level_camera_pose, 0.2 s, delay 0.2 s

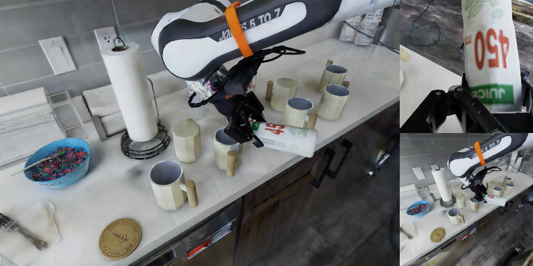R 139 376 423, 66 71 -22, -46 16 -87, 57. Camera 521, -3 65 76, 100 5 0
R535594356566571478454516413057

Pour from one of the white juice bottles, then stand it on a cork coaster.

R534592358569569478454518413018
